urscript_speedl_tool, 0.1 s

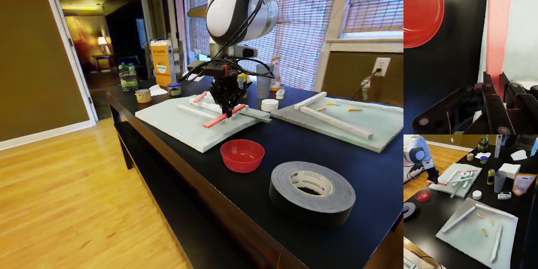R 70 236 608, 3 100 4, -71 -1 71, 12. Camera 337, -3 46 89, 100 6 0

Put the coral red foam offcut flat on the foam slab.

speedl(in_tool([0.020, 0.011, 0.035, 0.04, -0.01, 0.08]), a=5)
rq_move(254)
